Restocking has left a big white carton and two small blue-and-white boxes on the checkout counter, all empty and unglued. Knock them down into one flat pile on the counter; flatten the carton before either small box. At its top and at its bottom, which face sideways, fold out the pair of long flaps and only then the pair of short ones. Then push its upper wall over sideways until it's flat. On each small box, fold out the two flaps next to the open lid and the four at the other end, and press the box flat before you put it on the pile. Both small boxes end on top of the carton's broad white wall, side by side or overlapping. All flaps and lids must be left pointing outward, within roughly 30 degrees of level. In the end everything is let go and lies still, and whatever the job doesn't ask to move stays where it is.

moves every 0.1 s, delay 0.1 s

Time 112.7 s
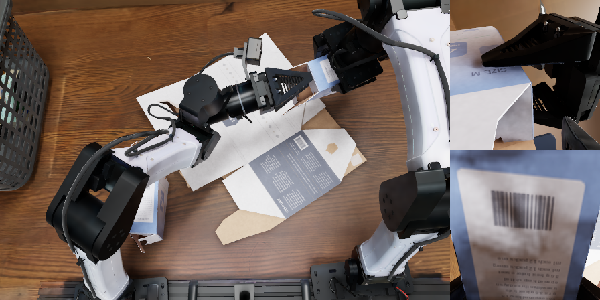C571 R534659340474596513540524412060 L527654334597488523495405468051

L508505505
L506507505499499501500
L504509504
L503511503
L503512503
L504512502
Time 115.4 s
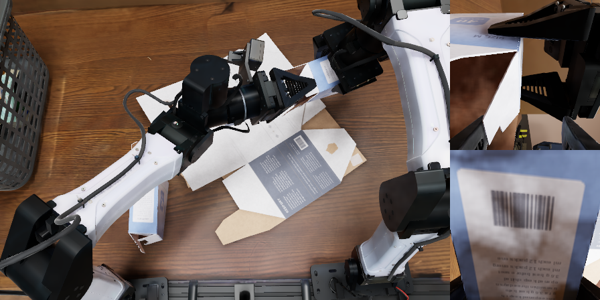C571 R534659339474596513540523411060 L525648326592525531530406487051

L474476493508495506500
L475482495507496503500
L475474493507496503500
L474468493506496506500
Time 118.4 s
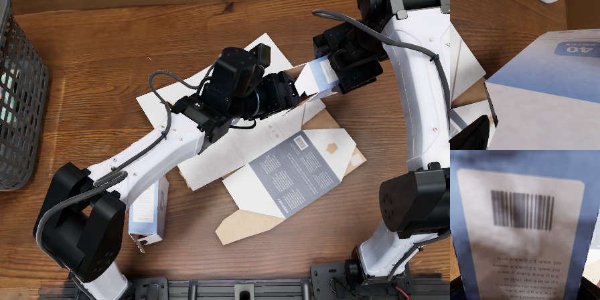C571 R534659339474596513540523412060 L524674338577551538558419489051

L498501500
L498502499
L498501499
L498501499
L498502499
L498501499
L498502500
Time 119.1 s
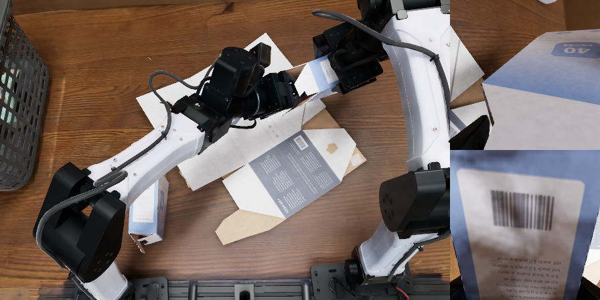C571 R534659339474596513540523412060 L524674338578550538558419490051

L498501500
L498501501
hold
hold
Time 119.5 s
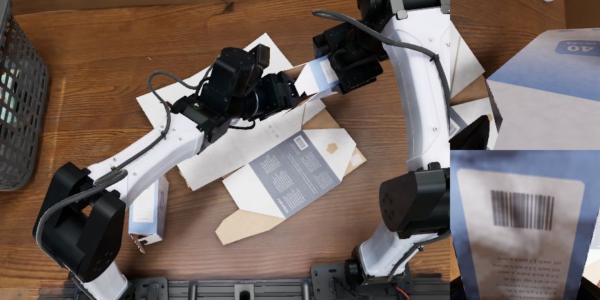C571 R534659339474596513540523412060 L523674338578550537557418491051

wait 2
L498494500502500499500
L495489499504500497500
L491493497504500497500
L488495495503500498500
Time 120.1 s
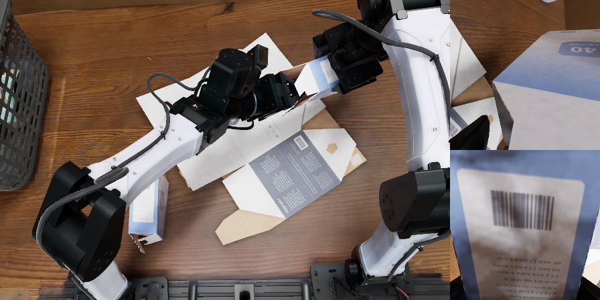C571 R534659339474596513540523412060 L522676338579549537556418491051

L486492493504501497500
L484494493504501496500
L485506495504503492500
L487514496503505489500
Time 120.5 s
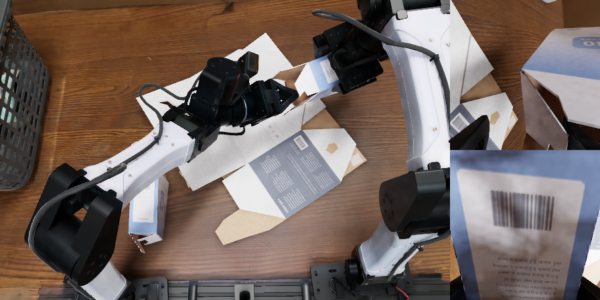C571 R535659340474596513540523412060 L518678337581544538552415488051

L489514495503507486500
L492516494502508484500
L494517492500509483500
L496515491499510483500
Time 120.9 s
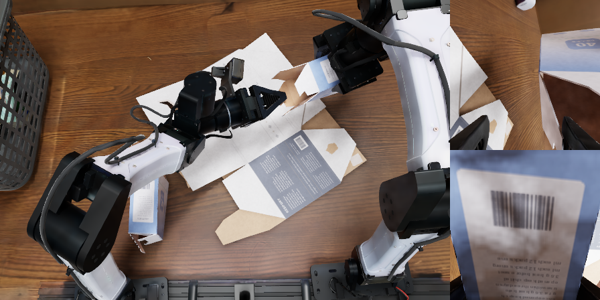C571 R535659340474596513540523412060 L514681338590524537534409477051

L489500486499509486500
L482487481500507490500
L478482479499504495500
L477479480499503499500
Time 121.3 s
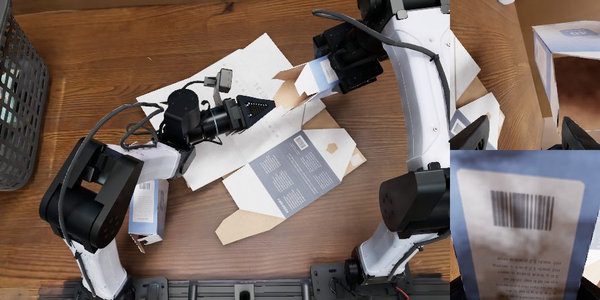C571 R535659340474596513540523412060 L508685333594514532522405478051

L493462486502498500500
L508452491504493501500
L517440494506488502500
L521434496507485502500
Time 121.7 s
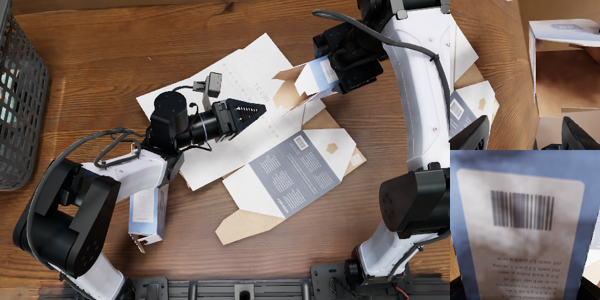C571 R535659340474596513540523412060 L507677328592519534526405484051

L514444503508488500500
L507454511509490497500
L502469511507493497500
L502475508505496498500
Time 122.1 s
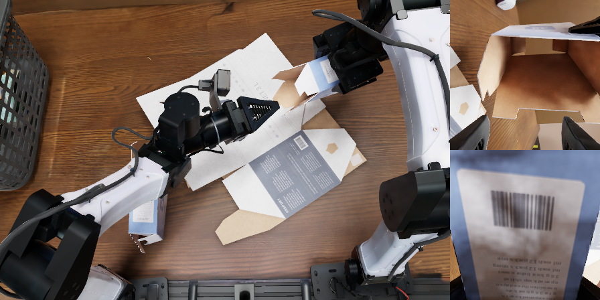C571 R535659340474596513540523412061 L510669328588520542529406484051

L503475505506497498500
L503474504506498498500
L503475504506499497500
L503481501504500498500
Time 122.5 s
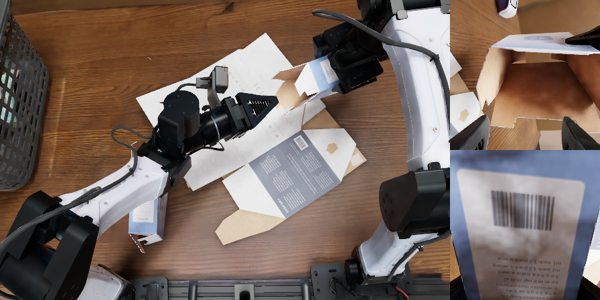C571 R535659340474596513540523412061 L510665329588518545529406481051

L502492499
L502498498
hold
hold
